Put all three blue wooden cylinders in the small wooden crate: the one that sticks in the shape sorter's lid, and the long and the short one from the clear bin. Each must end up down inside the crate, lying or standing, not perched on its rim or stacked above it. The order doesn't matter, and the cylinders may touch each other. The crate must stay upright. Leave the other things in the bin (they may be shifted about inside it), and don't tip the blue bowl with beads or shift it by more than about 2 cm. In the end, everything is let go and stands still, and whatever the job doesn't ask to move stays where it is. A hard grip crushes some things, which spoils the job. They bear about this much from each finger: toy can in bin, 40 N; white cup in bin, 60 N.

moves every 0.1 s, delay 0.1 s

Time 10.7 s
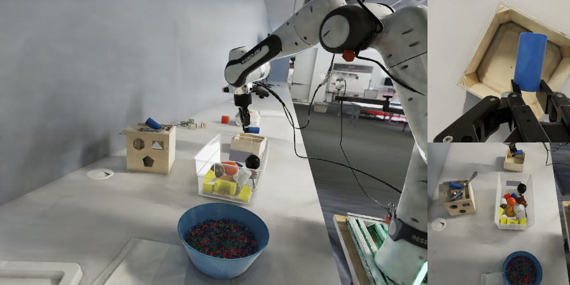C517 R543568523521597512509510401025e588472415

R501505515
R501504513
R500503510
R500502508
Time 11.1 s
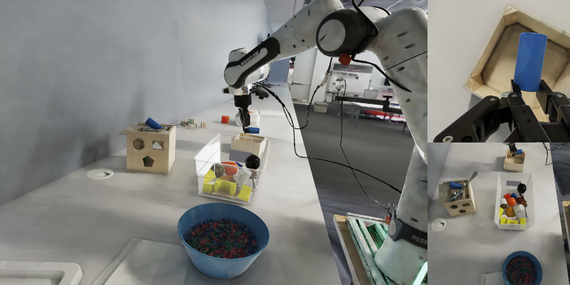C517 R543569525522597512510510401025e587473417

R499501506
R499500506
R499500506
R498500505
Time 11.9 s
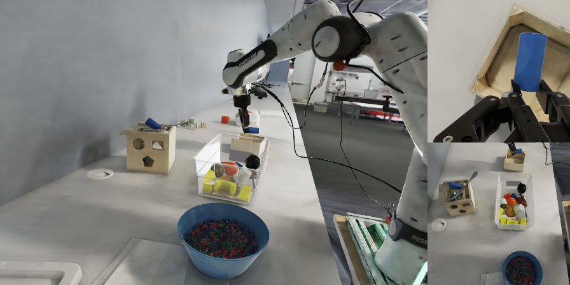C517 R543570527523597511509509401025e586476419

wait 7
R504510500
R508520502500499501490
R510530503
R509535505
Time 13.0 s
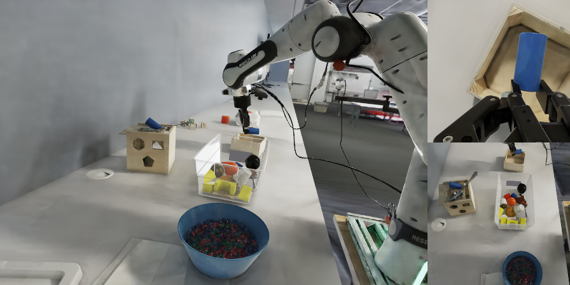C517 R544571527523597510508508401025e586476419

R506530505
R503527505
R501523505
R500520505
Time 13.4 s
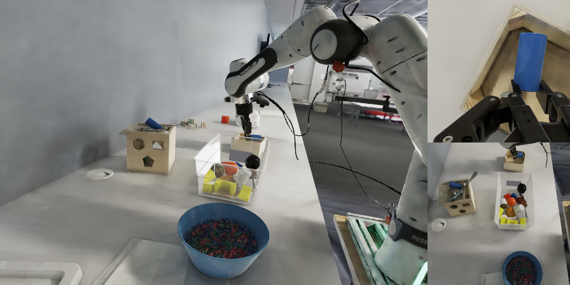C517 R547579528523597510508508401025e586478421

R500516504
R500515504
R500514504
R500515504
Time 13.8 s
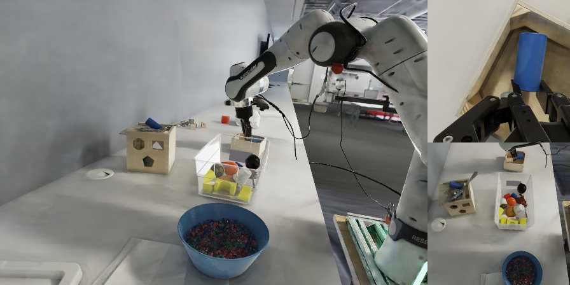C517 R547582528523597510508508401025e586479422

R500514504
R500514504
R500514504
R500512504
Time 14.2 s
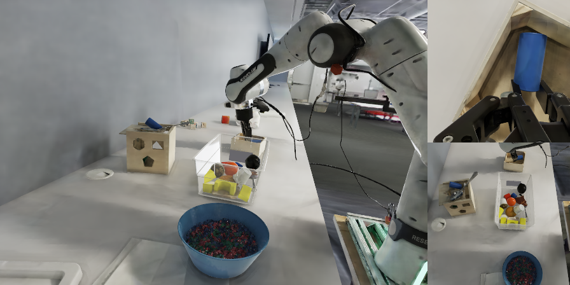C517 R548585528523597510508508401025e585479422

R500510504
R499508503
R499507503
R499506502
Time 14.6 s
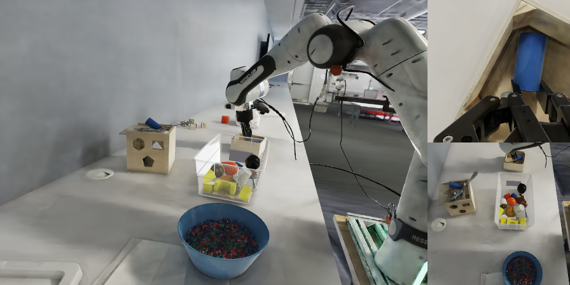C517 R548586529523597510509508401025e585480423

R499504501
hold
hold
R500499500500500500514
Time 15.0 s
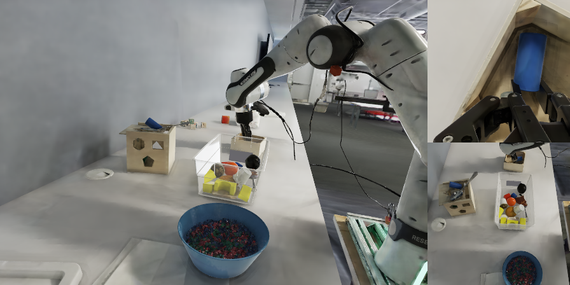C517 R548588529522597511509509401025e585480423

R500499500500500500513
R500499500500500500513
R500499500500500500507
hold
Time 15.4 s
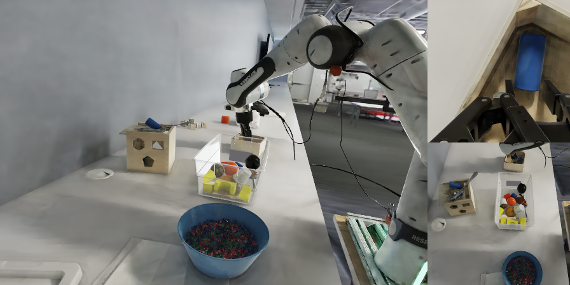C517 R548588529522597511510509401039e585480423

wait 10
R497484498
R493469496
R487449492
R482434486
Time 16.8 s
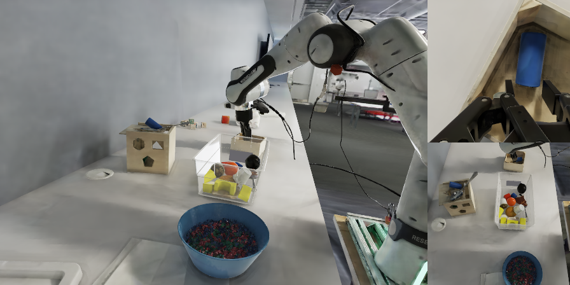C517 R546584529521597512510510401038e586479422

R475428480499501503500
R472428477498501506500
R468434472498503510500
R466439470497503512500
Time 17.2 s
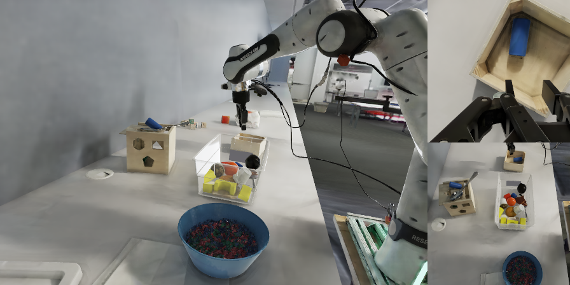C517 R538563525515598512510510401038e588473417

R462444466496504513500
R459447464496504514500
R459460465496504512500
R460471466497505511500
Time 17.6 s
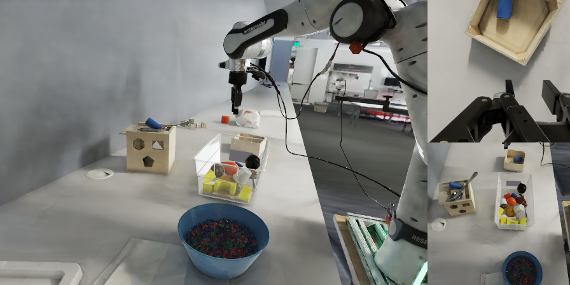C517 R526546517500600509508509401038e592467412

R462481467497505509500
R474491476497505506500
R474498476497505506500
R471502475498505506500
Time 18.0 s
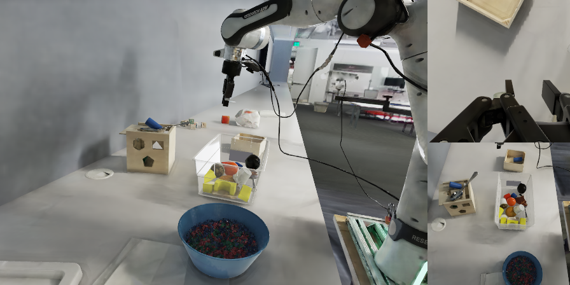C517 R514538509489599507507508400038e594464409

R465503472498505508500
R473503476499504506500
R473504474498504506500
R471504473498505507500
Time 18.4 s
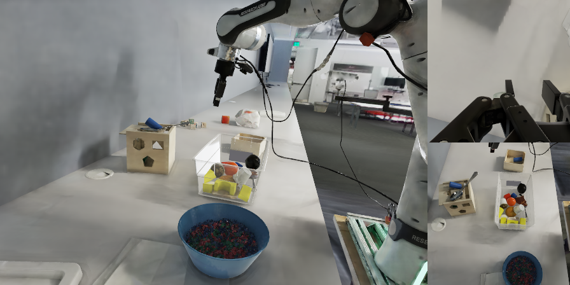C517 R504538503482598505505507400038e593464407

R467504470498505508500
R475504475498505506500
R474505473498504506500
R472505472498505506500
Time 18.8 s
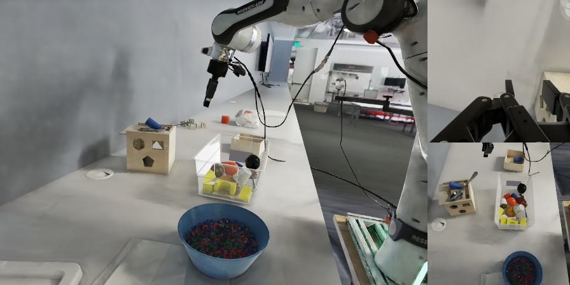C517 R495539497475597504504506400038e592463405

R467505469498505508500
R475505475498504505500
R474505474498504506500
R472504473498504507500
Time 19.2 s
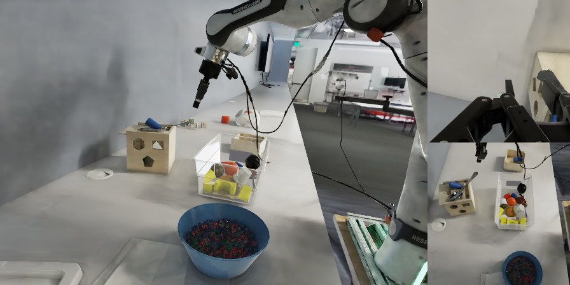C517 R485539490467594504502505400038e591463404

R467505470498505508500
R476505475498504505500
R475506474498504505500
R472505474497504506500
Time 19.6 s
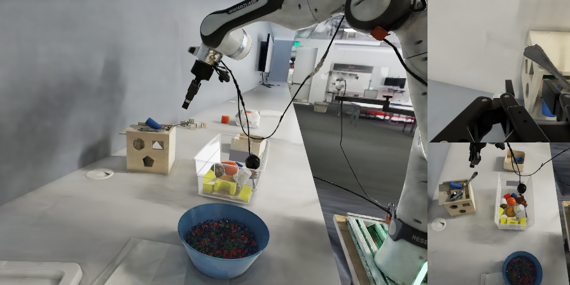C517 R475540483460592503501504400038e590463402

R467506472497504507500
R474507477498504506500
R475508479498504505500
R478509482498504504500
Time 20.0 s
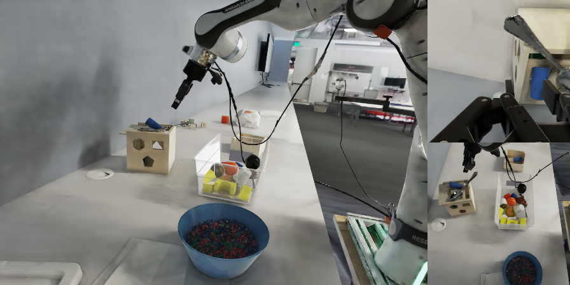C517 R467539476453588502500503400038e589463401

R479509484498504504500
R480509486498504503500
R483509488498503502500
R487509491498503501500
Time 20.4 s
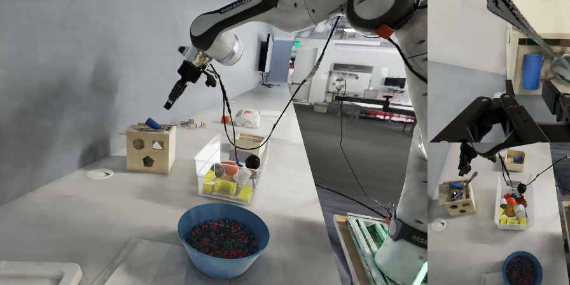C517 R461540472449586502499502400038e587464400

R489508492498503501500
R489507493498503501500
R488507493498503501500
R487507492499503502500
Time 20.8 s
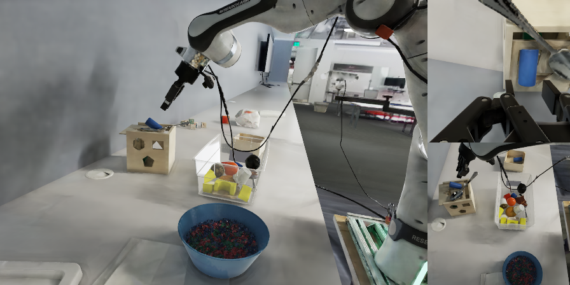C517 R459540471448585502499501400038e587464400

R486508492499503502500
R489508493499503501500
R492508494498503500500
R495508496498503499500
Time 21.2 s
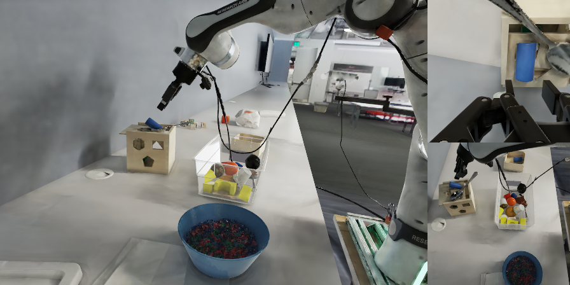C517 R456540469446584502498501400038e586465400

R496507497498503499500
R496507497
R496507497
R496506497
